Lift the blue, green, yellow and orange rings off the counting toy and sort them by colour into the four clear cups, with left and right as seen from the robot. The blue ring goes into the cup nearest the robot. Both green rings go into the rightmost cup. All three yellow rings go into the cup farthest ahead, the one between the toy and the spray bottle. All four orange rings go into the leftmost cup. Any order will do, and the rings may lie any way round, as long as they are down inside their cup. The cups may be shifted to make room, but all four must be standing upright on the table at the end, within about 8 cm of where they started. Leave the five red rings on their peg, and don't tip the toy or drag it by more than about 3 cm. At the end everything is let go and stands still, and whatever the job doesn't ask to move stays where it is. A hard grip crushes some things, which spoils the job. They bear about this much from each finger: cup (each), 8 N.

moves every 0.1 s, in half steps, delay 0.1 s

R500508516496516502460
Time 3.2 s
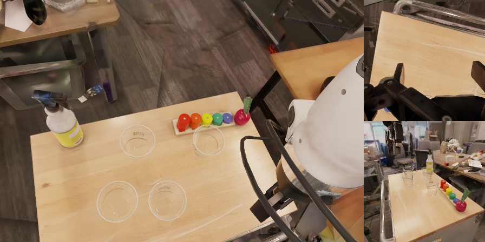C561 R570606270525597495420518443087e645515203

R497516532490534505460
R495532567485550508460
R490544598483560510460
R484554622481564510460
R479560633481566510460
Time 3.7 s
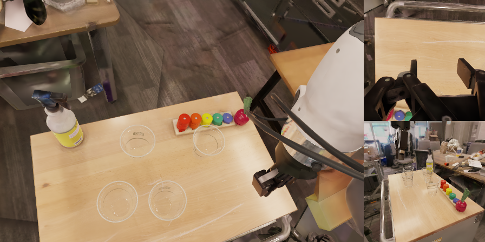C561 R571611278519597484408512462051e643516208

R473560637479566510460
R472560639479564508464
R472560639481564508473
R472562639481564508482
R471564637481564508492
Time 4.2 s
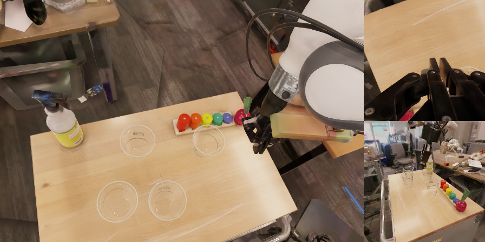C561 R570622301502595468400503501005e632521227

R471566637481564508500
R474570639481564510500
R473574637481564510500
R477574631481564508500
R478572625481564508500
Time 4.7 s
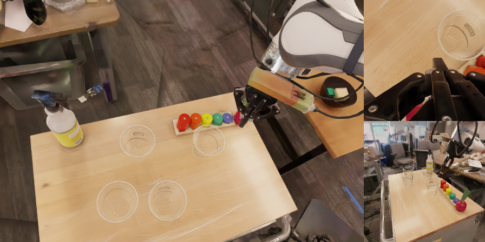C561 R568635324482590461409499541000e626532246

R479548591486546505500
R482526558492528503500
R483504532496514500500
R484492518500508500500
R485490514
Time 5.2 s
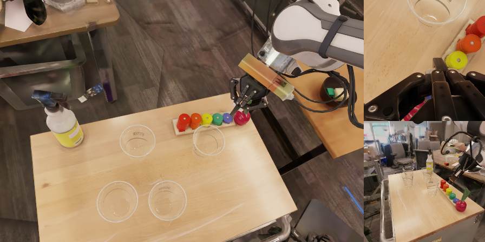C561 R567644336470587460420500560000e625541257

R489492509
R493496507
R496500504
hold
R500504502
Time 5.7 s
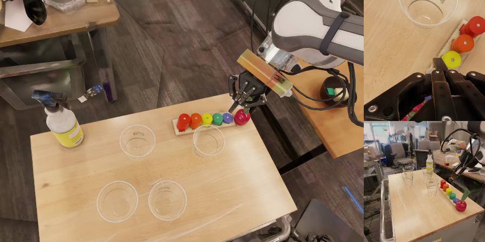C561 R566642337469587461421500562000e624541257

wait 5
R502498496
R502498496
R502498496
R502498496
R502498496
R502498496
hold
R497518490498496500500
R492540483
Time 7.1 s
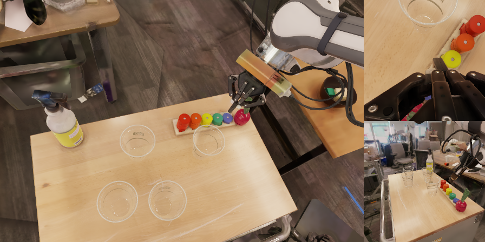C561 R566643337469587461421500562000e624542257

R483566472
R476588464
R470600463
R468602461504498502500
R468594463506498503500
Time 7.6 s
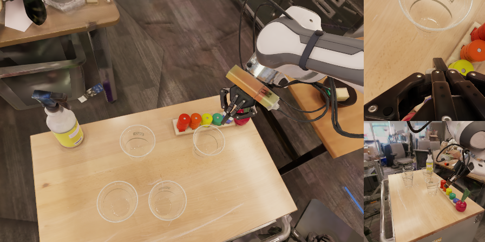C561 R562654331471586458421503561000e621544258

R473586467506498503500
R480566476506498503500
R486548483504498504500
R491530491504498504500
R494520497506498503500
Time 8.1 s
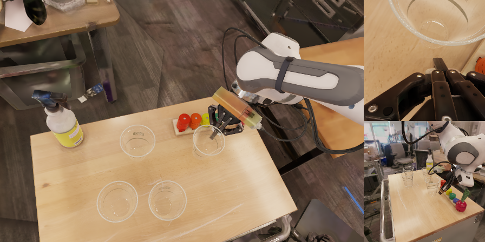C561 R558667325471586458420503560000e618547259

R494516499506500503500
R494514499506500503500
R489512491
R484510483
R480508478
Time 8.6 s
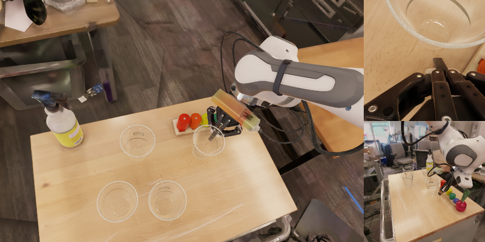C561 R557669325470586458421502561000e617547259

R479506472
R479504470
R481500468
R481496468
R483494468
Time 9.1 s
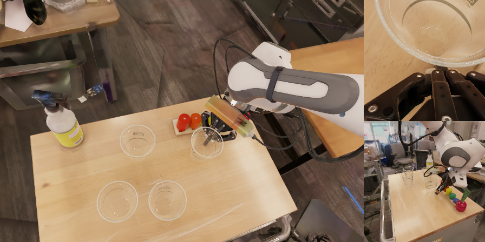C561 R553671321470586458420501560000e616547258

R483494466
R483494466
R485494465
R485494467
R491494475
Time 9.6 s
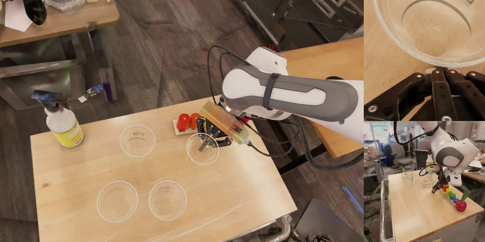C561 R549671316470586458419501559000e615545256

R496494482
R506486497
R515478509
R524450522
R533424533
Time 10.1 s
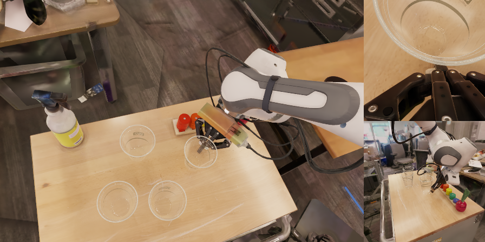C561 R549669316470586459420500560000e616543255

R542398540
R549382545
R548392539506480499500
R544408534510460501500
R535426531517430504540
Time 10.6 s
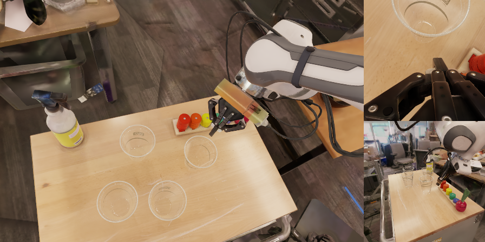C561 R554652323469586460418497558000e620539253

R529440531523408510540
R519454534527394513540
R510466539528388515540
R500484542528386515540
R494494545528384515540
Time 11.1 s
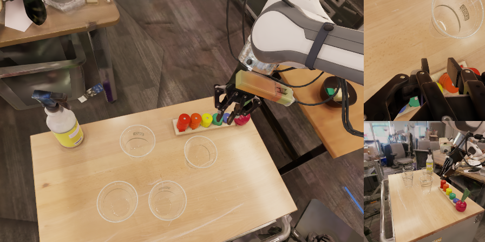C561 R558639327486590460401485503035e621539253

R488504543528384515535
R484508544528382517527
R480512540528382517518
R476514541530382517509
R472518541532382519500
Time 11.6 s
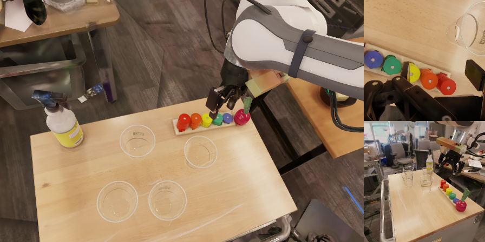C561 R555639332502596472432481429075e618542255

R470518539532382519500
R471520533532382519500
R475520529532382519500
R478516522528394517500
R482510518525406514500
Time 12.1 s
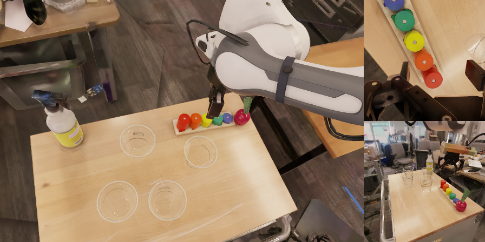C561 R549644339503600491497491400075e617542254

R491500511519436510500
R497494506515462507500
R500490502510478503500
R502488502508486503500
R500488500508488501500
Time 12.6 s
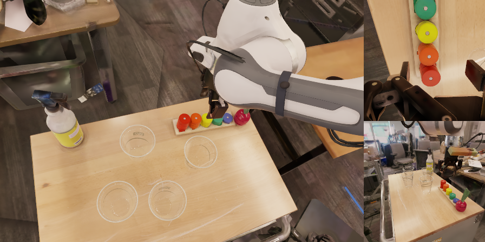C561 R547645340501600496520496402075e618541254

R500490500508490501500
R502492500506492501500
R502494498504496502500
hold
hold
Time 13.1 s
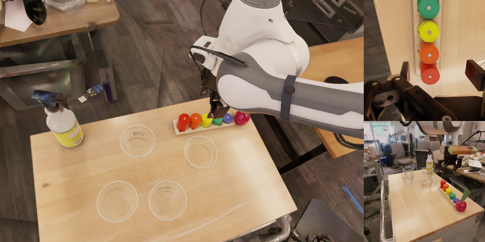C561 R547643340500600500525500403075e619540253

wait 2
R498502502
R498502502
R498502502
R498502502
R498502502
R498502502
R498502502
R498502502
R498502502
R498502502
R498502502
R498502502
R498502502
R488530501
R478560500
R476594498
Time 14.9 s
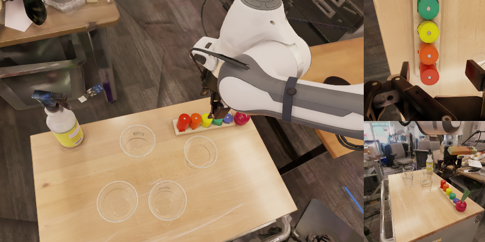C561 R547645340500600500525500403075e619540253

R476618496
R482622498
R490616499
R496586500
R498558502
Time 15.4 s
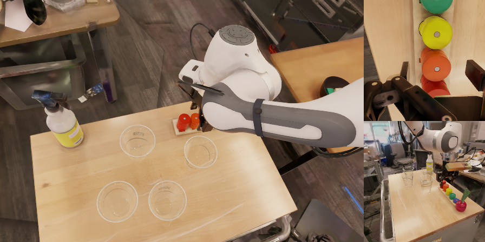C561 R544666339499600499525499403075e615548258

R498526504
R498506504
R498496504
R498494504
R498496504
R498496504
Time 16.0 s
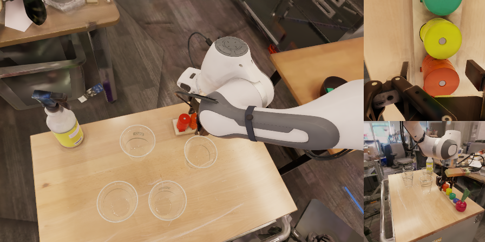C561 R544671339499600499525499403075e614551260

R500496502
hold
hold
hold
hold
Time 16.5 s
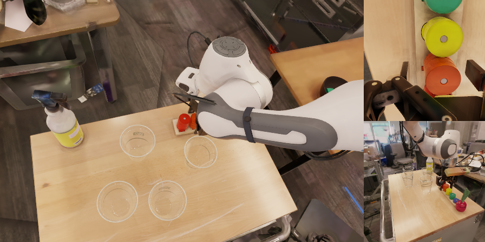C561 R544671339500600500525500403075e613551260

hold
hold
hold
R500498498500500500460
R500498498500500500460
R500498498500500500460
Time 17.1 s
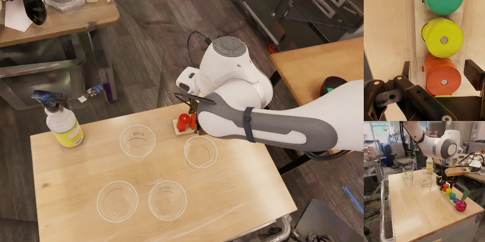C561 R544671339500600500525500403067e613551260

R500498498500500500460
R500498498500500500460
R502498498500500500460
R502500498500500500463
R502500498500500500463
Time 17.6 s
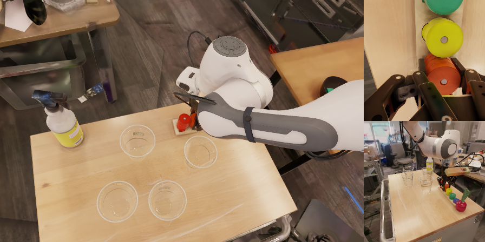C561 R544671339500600500525500403037e613551260

R502500498500500500463
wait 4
R504486496
R505470491
R505454493
R505444491
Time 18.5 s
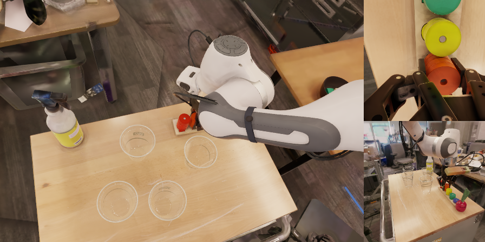C561 R544668339500600501525501403037e614549259

R505438491
R503436490
R501412486
R496390482
R473382454
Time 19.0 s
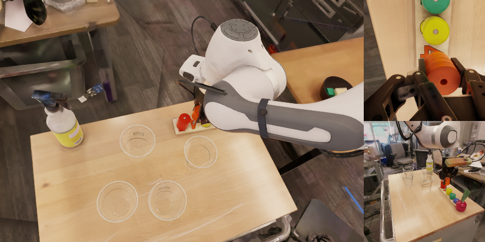C561 R544656339500600502525502403037e616544255

R449382429494500503490
R422420397492500503490
R407460375492500503490
R400492361492500501490
R400508359492502501490
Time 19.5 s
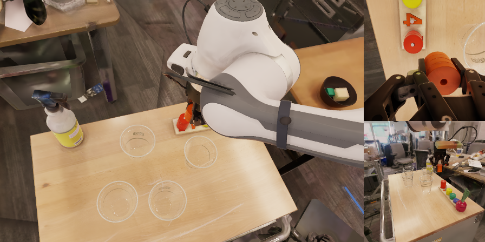C561 R533639325500600503526503403037e616536246

R400508363494502501490
R403506369
R403502373
R403500377
R402502379
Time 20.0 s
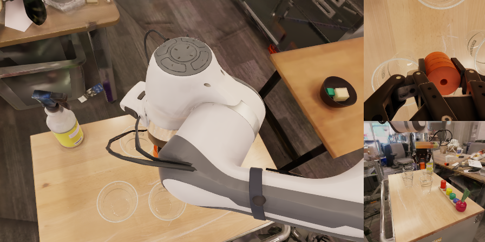C561 R511640296500600500525500403037e609536239

R400504381
R401506389
R399508397
R425510437
R451510473
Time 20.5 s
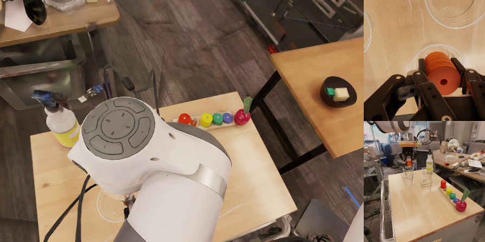C561 R497639274500600502525502403037e604536234

R474510503
R483510514
R487508513
R487508511
R487506509
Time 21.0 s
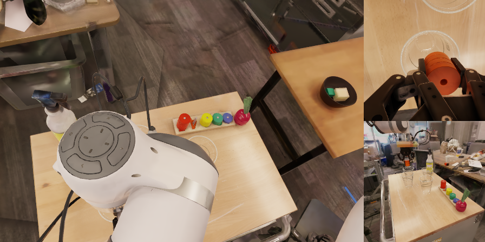C561 R494640272500600501525501403037e601538233

R486504505
R490500503
R494498499
R500496498
R502496498
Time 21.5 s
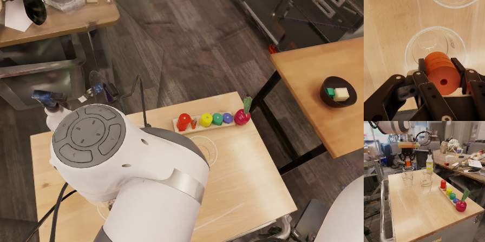C561 R492641273500600500524500403037e600540235

R504496498
R504498500
R504498500
R504498500
R504498498
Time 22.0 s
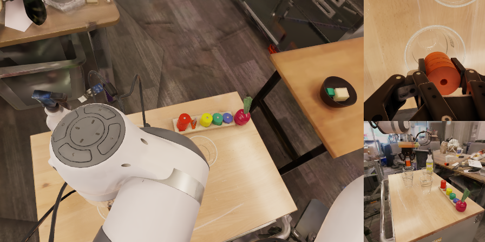C561 R491641273500600500525500403037e600540235

R504498498
R504498498
R504498498
R504498500
R504498500
R504498500
R504498500
R504498500
R504500500
R504500500
hold
R502526498
R500550498
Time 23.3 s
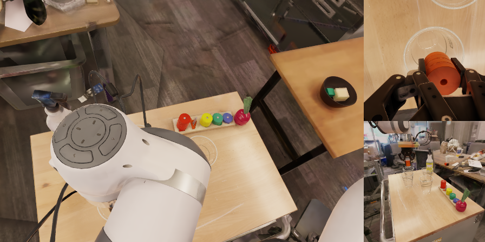C561 R492640272501600500525500403037e600540235

R498572498
R490588503
R486582505
R483568508
R481548508
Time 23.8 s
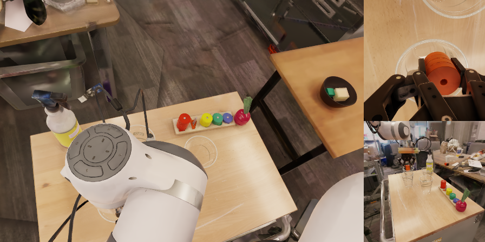C561 R495651271502600499526499403037e599541236

R479532508
R479522508503502506490
R479518508503502506490
R480518506
R483516508
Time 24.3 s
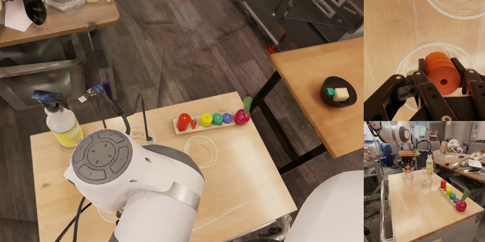C561 R494654271501600499526499404037e598543237

R483516508
R483516508
R483516508502504504514
R484514506502504502506
R488510503500504502506
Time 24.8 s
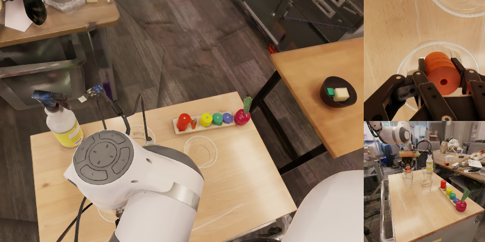C561 R494655272500600499526499403040e598543237

R488504501
R490500501
R492498501
R496498500
hold
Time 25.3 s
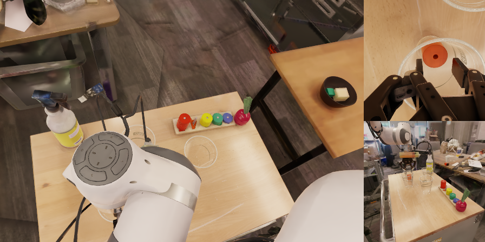C561 R492657272499600500525500403043e597544237

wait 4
R506480497
R508460495
R512416501
R518376502
R552384537
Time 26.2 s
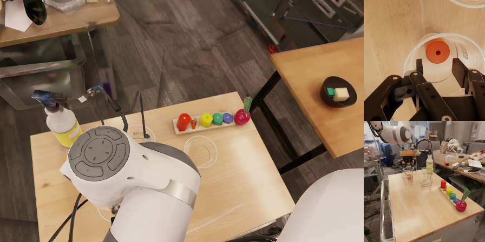C561 R491652274499600501524501403043e598543237

R585408568
R614450597496496498500
R632482612494496499500
R636498613494496499532
R633500607494496501532
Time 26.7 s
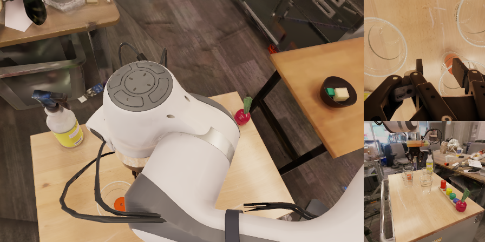C561 R505639292500600502523502403044e606537238

R627496604494494503528
R622494600496494504519
R618492601496494504511
R617494603496496504500
R615494605496496504500
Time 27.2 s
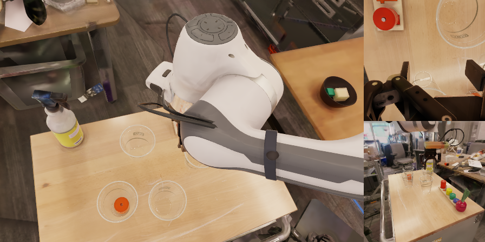C561 R530640319502600501523500403074e615536245

R611496606497496506500
R605514604497494506500
R597532603497494506500
R565582572497494506500
R535626545497496506500
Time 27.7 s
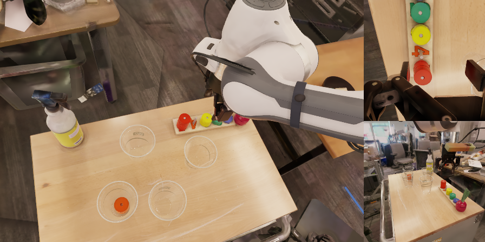C561 R553643340503600501524500403075e620538251

R506644516497496506500
R494644501499496506500
R493616495501496506500
R500588496502496504500
R502546498
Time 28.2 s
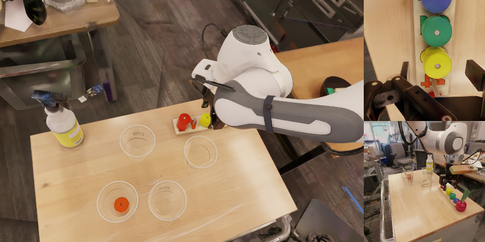C561 R554668342501600498524498403075e618547259

R504518500
hold
R504494502
R504494502
R506496497
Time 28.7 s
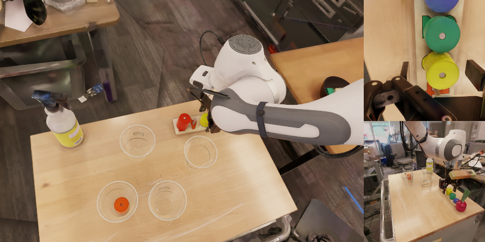C561 R553671342500600499524499403075e617549260

R508496495
R507496493
R506494495
R504494496
R502496498
